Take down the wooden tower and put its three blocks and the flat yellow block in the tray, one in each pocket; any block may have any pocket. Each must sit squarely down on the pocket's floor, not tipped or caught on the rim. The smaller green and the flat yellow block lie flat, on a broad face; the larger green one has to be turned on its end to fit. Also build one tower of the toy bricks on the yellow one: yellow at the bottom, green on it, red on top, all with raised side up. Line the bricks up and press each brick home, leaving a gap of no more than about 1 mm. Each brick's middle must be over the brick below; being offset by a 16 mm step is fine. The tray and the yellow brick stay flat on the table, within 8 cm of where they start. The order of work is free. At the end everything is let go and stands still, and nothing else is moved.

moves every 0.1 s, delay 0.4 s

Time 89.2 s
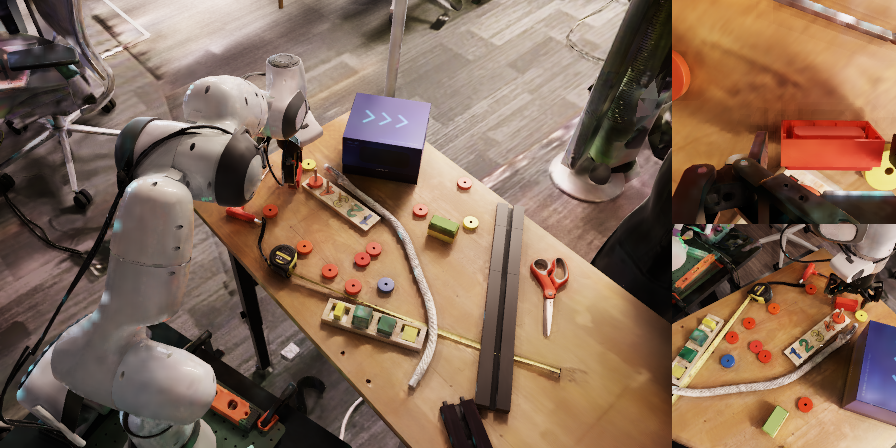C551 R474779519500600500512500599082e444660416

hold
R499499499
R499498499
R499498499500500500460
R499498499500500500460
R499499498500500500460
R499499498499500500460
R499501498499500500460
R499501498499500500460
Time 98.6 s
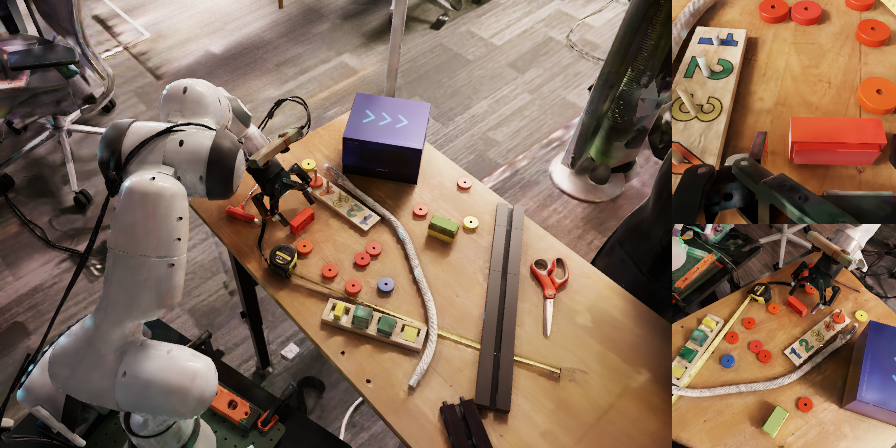C551 R480775483561559447435499424082e436665422

hold
hold
R499500499
R499500498
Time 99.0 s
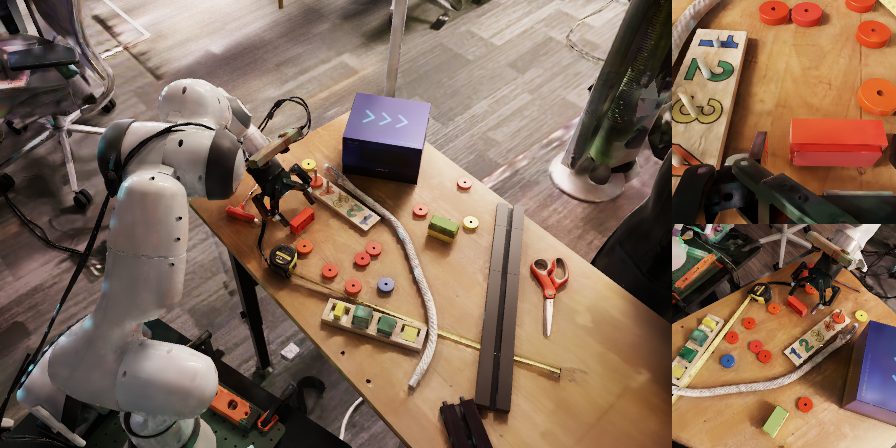C551 R481776483561559447434500424082e436665422

R499500496
R499500495
R499500494
R499500493
R499500493500500500460
R499499494500500500460
R499499495501500500460
R499499495501500500460
R499499495501500500460
R499499495500500500460
R499499496500500501460
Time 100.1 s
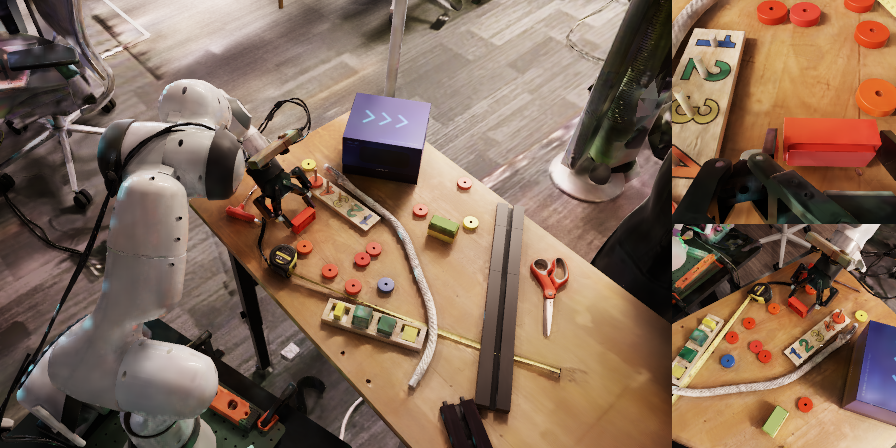C551 R481776483561558446434499425066e436665422

R499499498
hold
hold
hold
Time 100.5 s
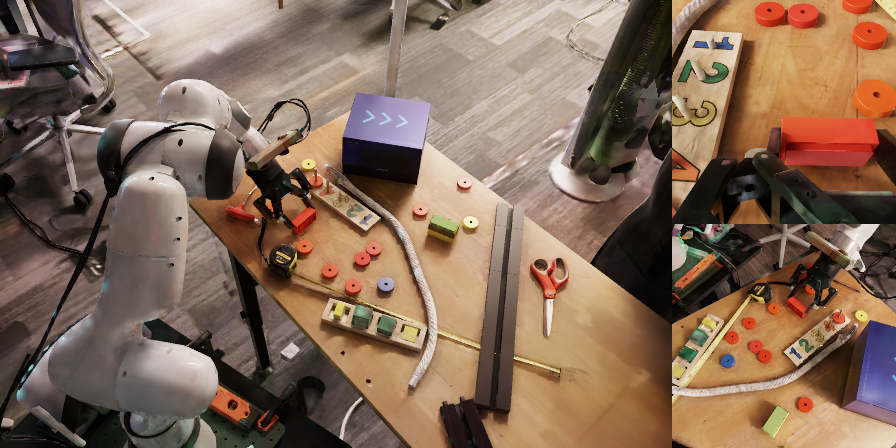C551 R481776482561558446434499425064e436665422

hold
hold
hold
hold
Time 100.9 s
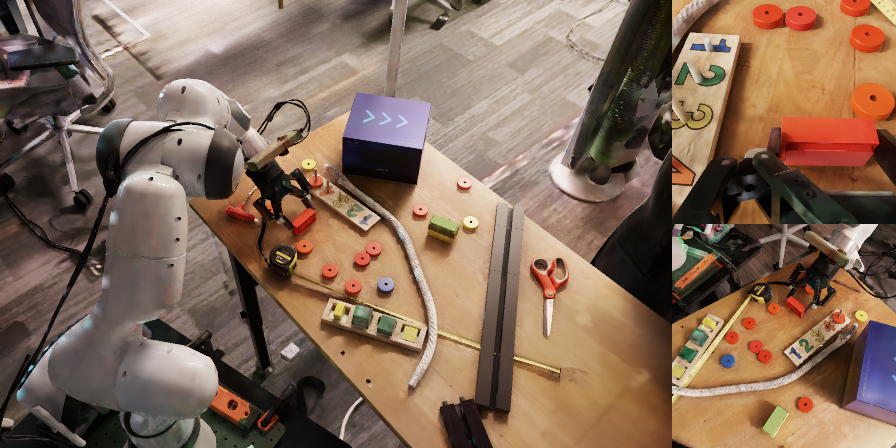C551 R481775481561558446434499425064e436664421

R499494500
R499487500
R504468499502503502490
R509451497503505504490
R522444494508511510490
R533443491512517515490
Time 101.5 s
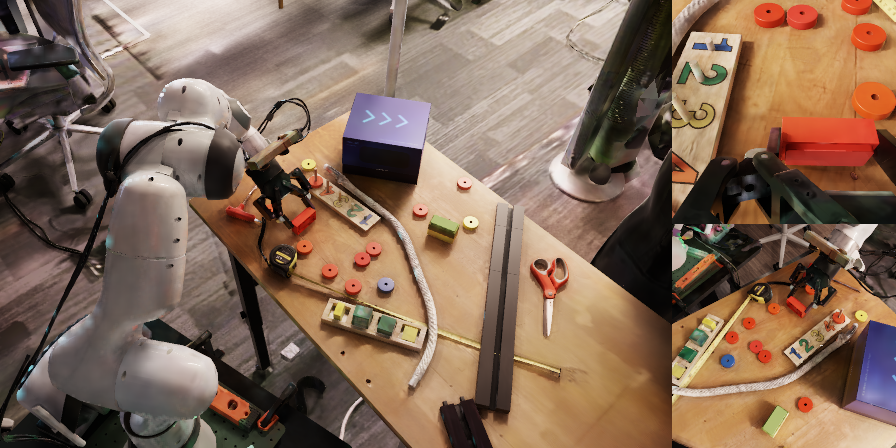C551 R481775482561559447434500425064e436663420

R550459488520524520490
R561476490527529522490
R569492491533532522490
R572501491535534520490
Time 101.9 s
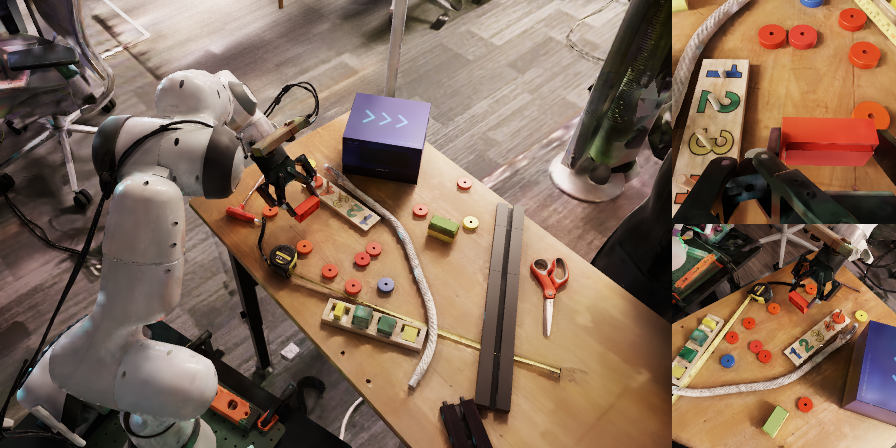C551 R485761482552567447427501431064e439657414

R571504492537534516490
R568504493538534512490
R566502494540533508490
R565501494540533504490
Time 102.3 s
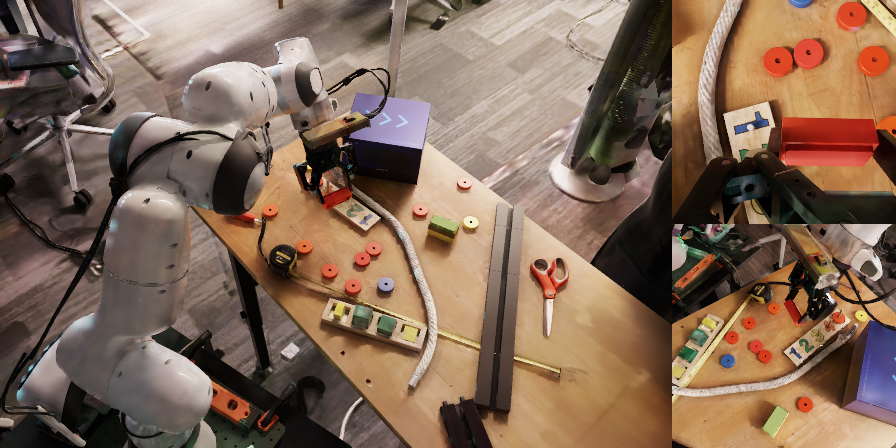C551 R503755479522588458411501455064e448650403

R565500493540533500490
R565500492540534496490
R561505492537531493490
R556509492533529491490
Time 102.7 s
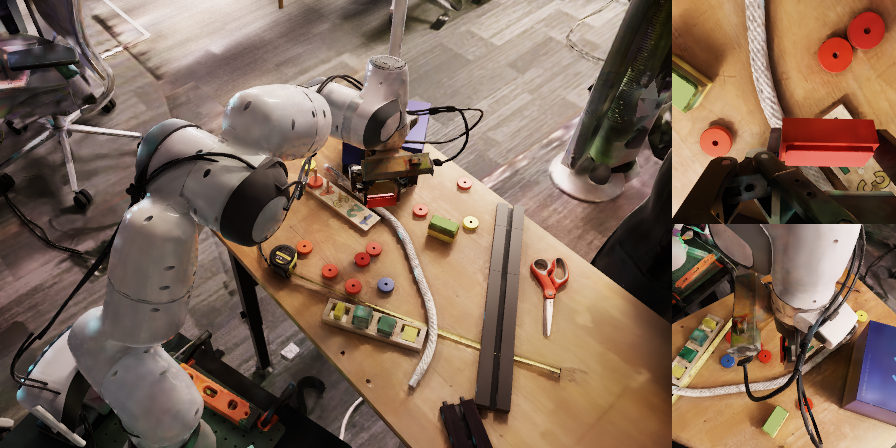C551 R527756478501600495400501492064e458646392

R542522495525523491490
R533535499519517492490
R520538504512509495490
R513535507507504497490
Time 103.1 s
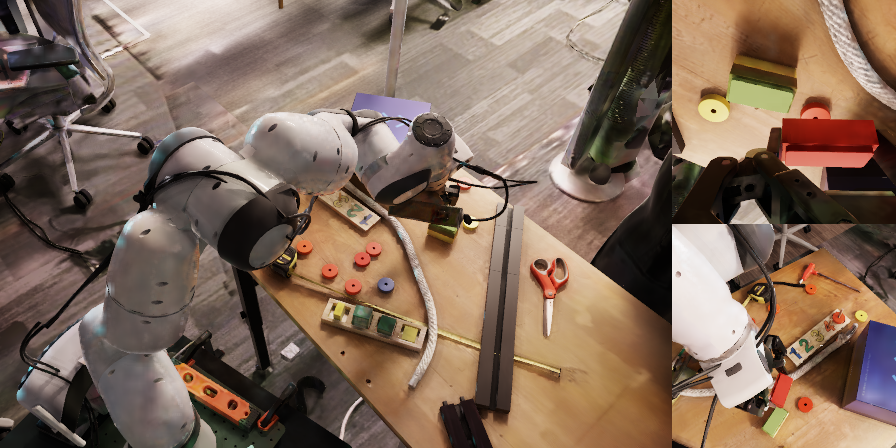C551 R550755475512592536404500530064e462645384

R509524509503501499490
R506513510
R505505512
R505501513
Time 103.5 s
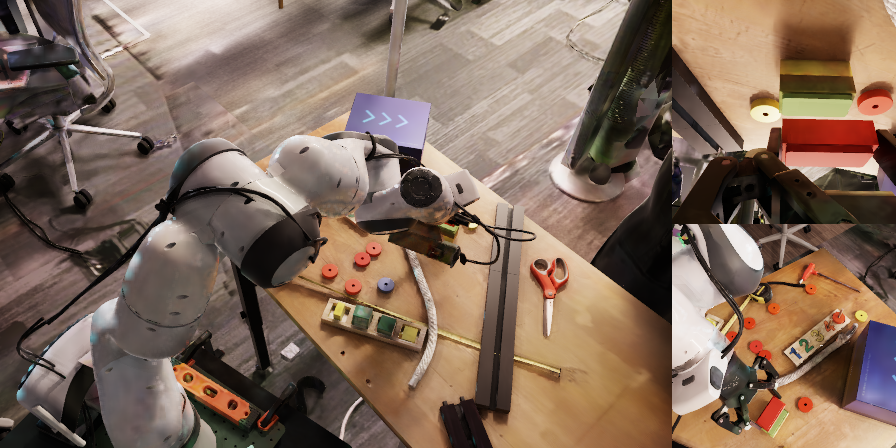C551 R559764472528582550413500549064e470648380

R505502512
R505503511
R504504510
R502505508
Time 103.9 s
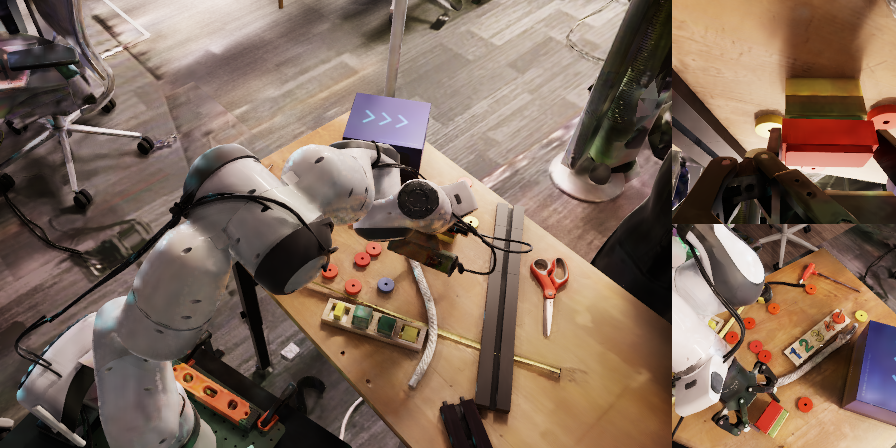C551 R559766471529582550413501550064e473651380

R501504506
R500503503
hold
hold
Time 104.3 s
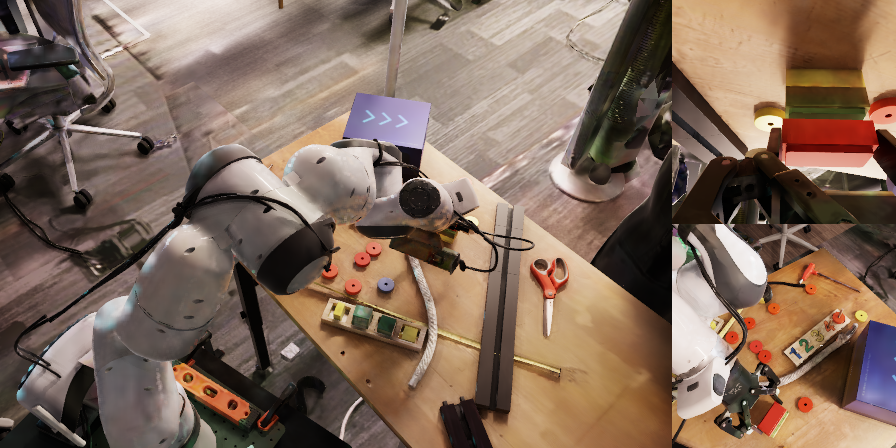C551 R560766473529581551413501549064e473652381

R499498498
R499499498
R499499498
R499499497
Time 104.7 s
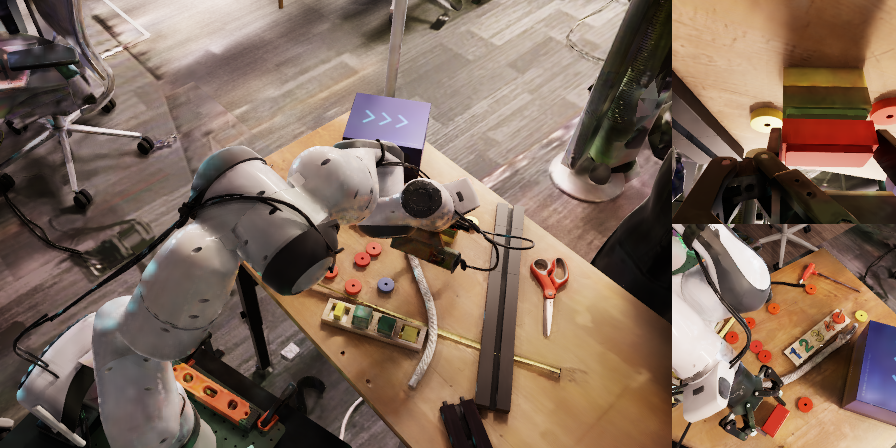C551 R561767475529581551412500548064e475653382

R499499497
R499498498
R499498498
R499498499
R499498499
R498498499
R498499499
R498500499
R498501498
R498501498
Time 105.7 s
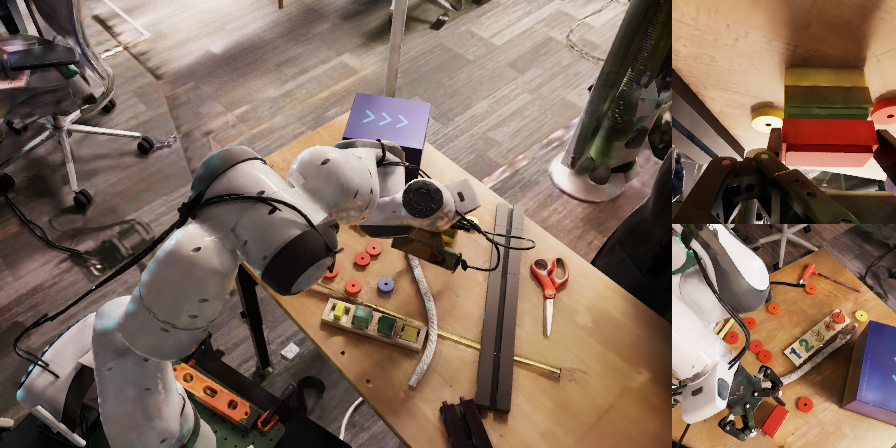C551 R561767475528581551412500548064e474653382

R498501498
R499501498
hold
hold
hold
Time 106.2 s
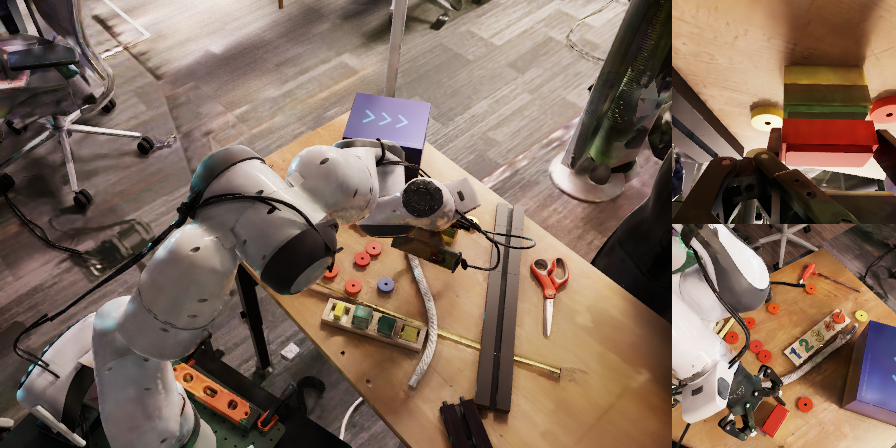C551 R561767475528581551412500548064e474653382

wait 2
R500500501
hold
R500501501
R500502501
R500503501
R500504501
R501504501
R501505501
R501505502
R502506502
R502505502
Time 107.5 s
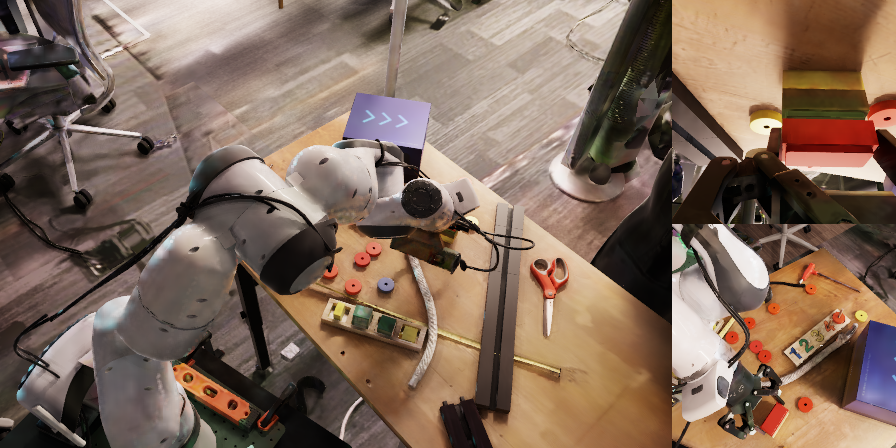C551 R560767474528581551412500548064e474652381

R503504502
R503504502
R503504502
R503504502
R503503503
R503503503
R502503502
R502503502
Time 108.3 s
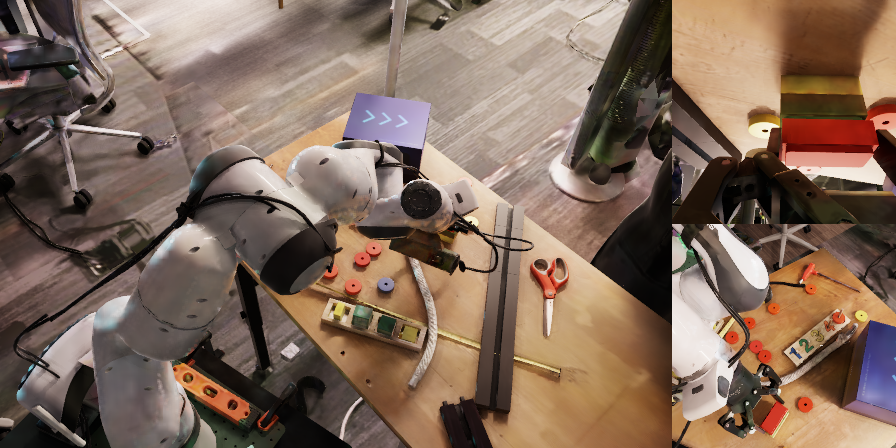C551 R560768474528582551412500548064e474652381

R502503502
R501503502
R501503501
R500502500
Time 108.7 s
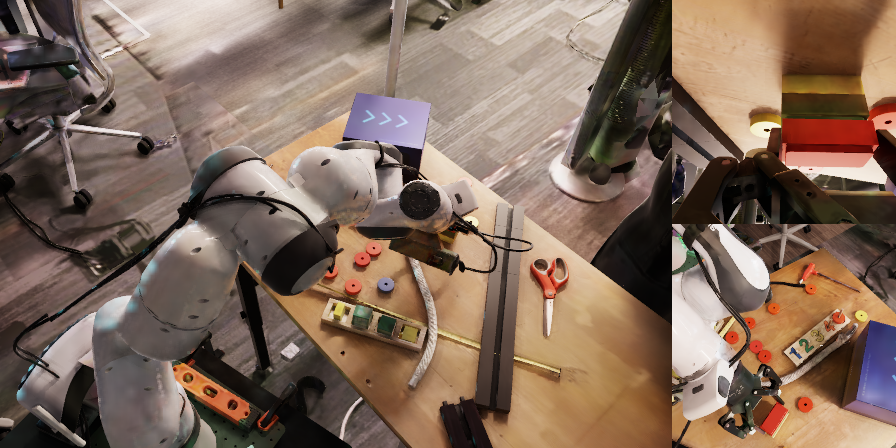C551 R560768474529581551413500549064e475653381

R499502500
R499502500
R499502500
R499502500
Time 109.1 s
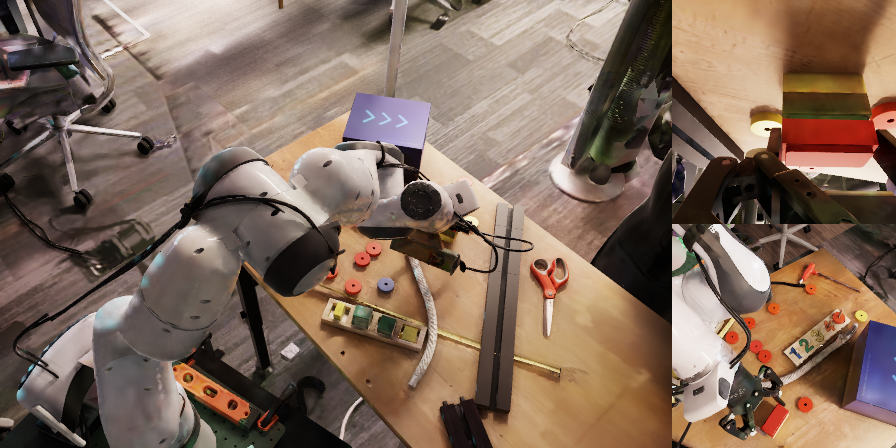C551 R561768474529581551413500548064e475654382

R499502500
R499502500
R499502500
R499502500
R499504500
R500505500
R500507500
R499509500
R499509499
R499508499
R499506499
R499506498
R499504498
R499501498
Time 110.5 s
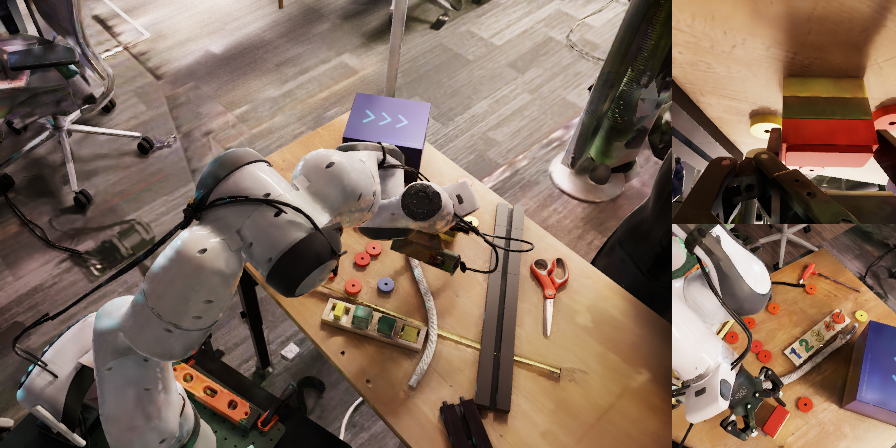C551 R561769475528581551412500548064e476654382

R499501498
R499500498
R499500498
R499500498
R499500498
R499500498
R499500498
R499500498
R499500498
R499500498
hold
R499500498
R499500498
R499500498
hold
R499500498500499500518
R499500498500499500518
R499500498500499500518
R500497500500499500511
R502486505
R502479506
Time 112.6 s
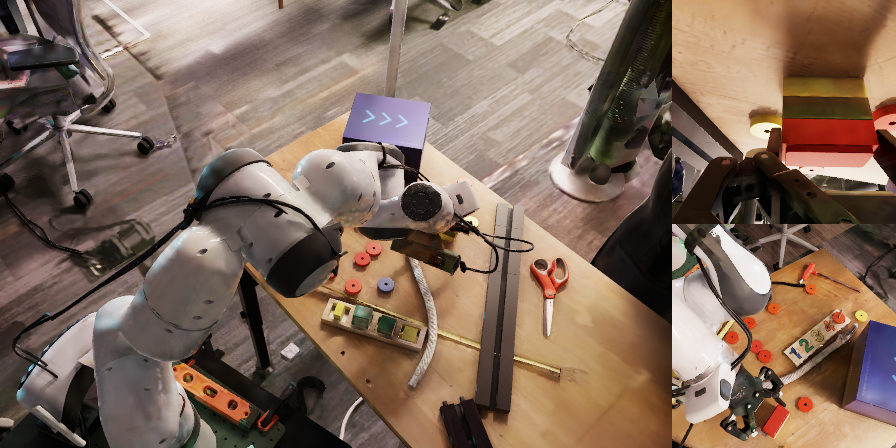C551 R561770475528581551412500548067e476654382

R502464506
R502451505
R502441504
R500435504
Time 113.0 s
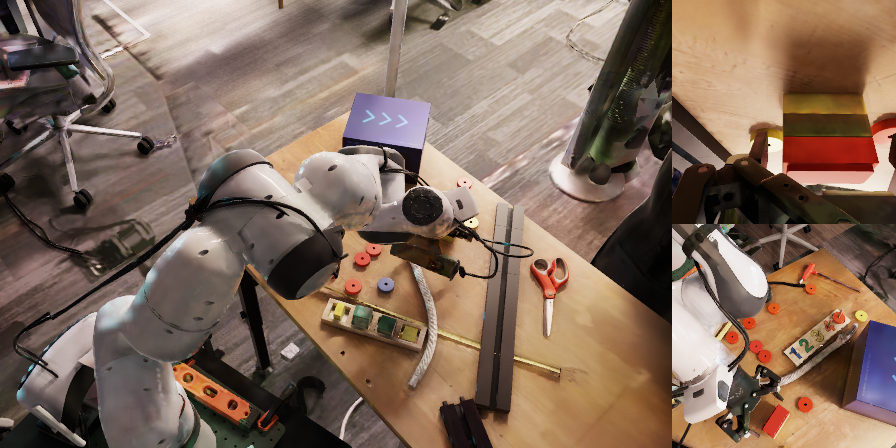C551 R560771473527582551412499548082e476654381

R498445503
R497456502
R497474501
R497486500
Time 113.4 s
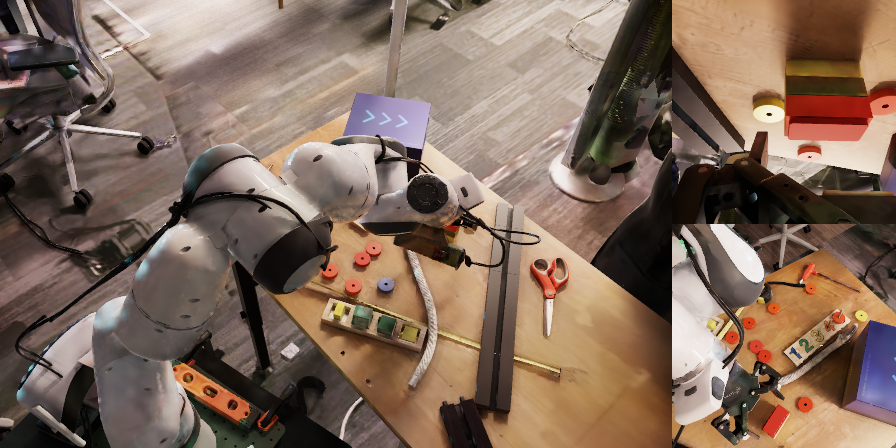C551 R561761474527581552411500546082e472650380

R497493500
R496495500
R497494501
R497493501
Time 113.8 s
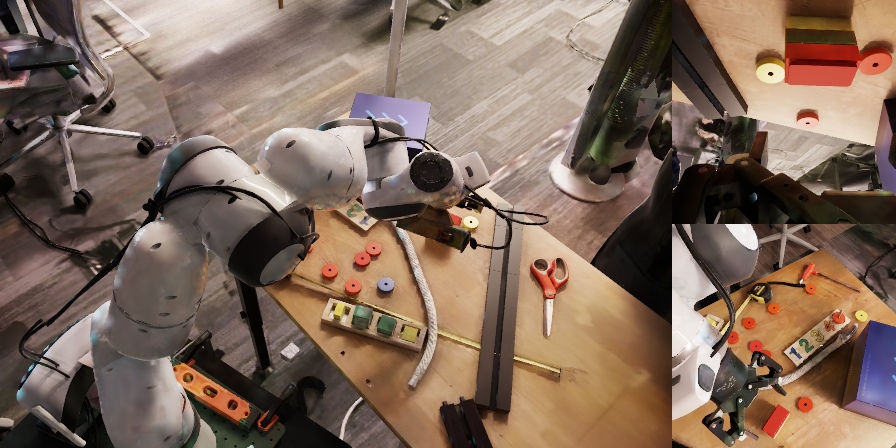C551 R561750475527581552411500546082e466645379

R497493501
R498494500
R498496499
hold
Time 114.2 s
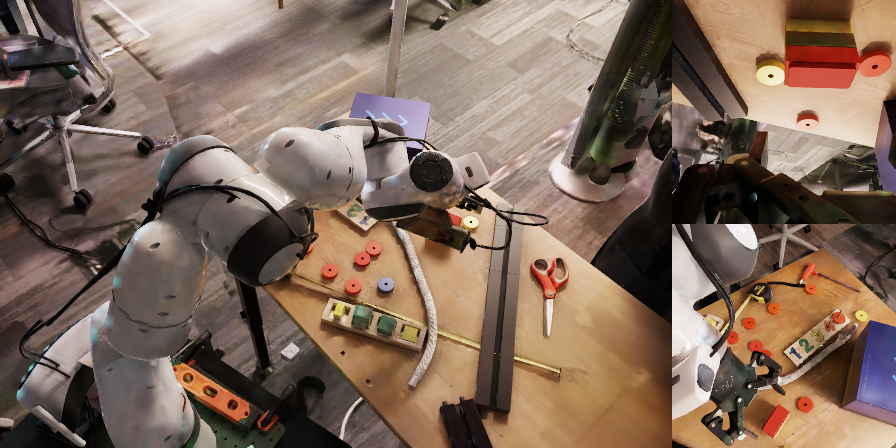C551 R561750474527581552412499547082e465645379

hold
hold
hold
hold
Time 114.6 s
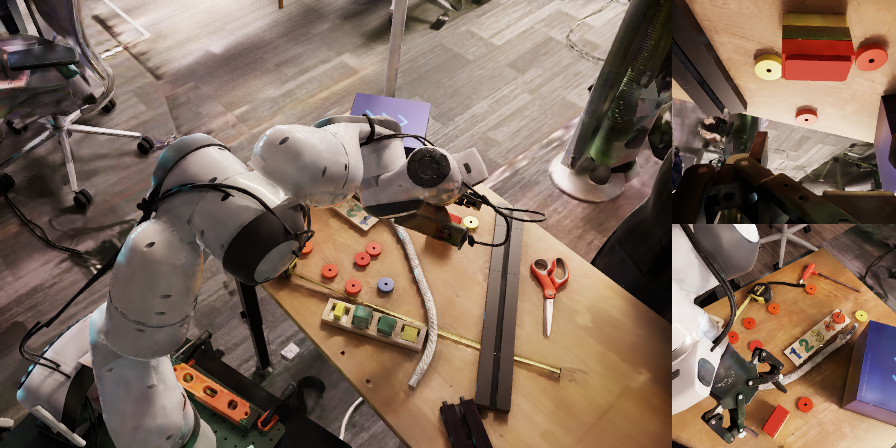C551 R560748475527581552412500547082e464644379

hold
hold
hold
hold
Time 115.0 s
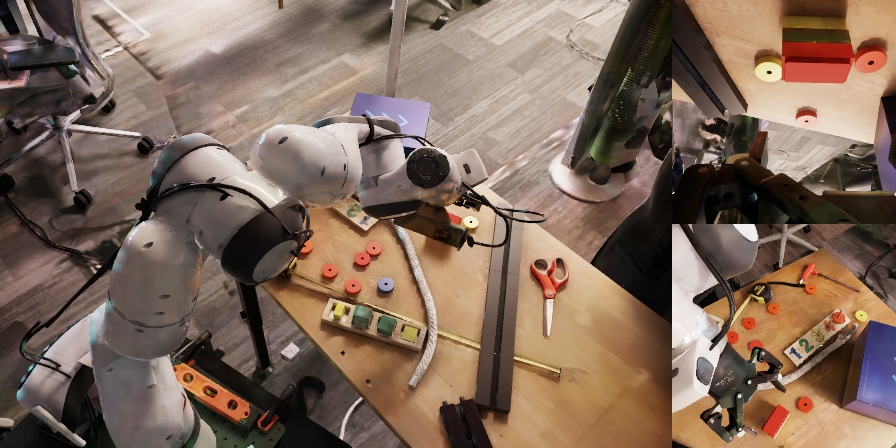C551 R560748474527581551412500547082e464644379

hold
hold
hold
hold
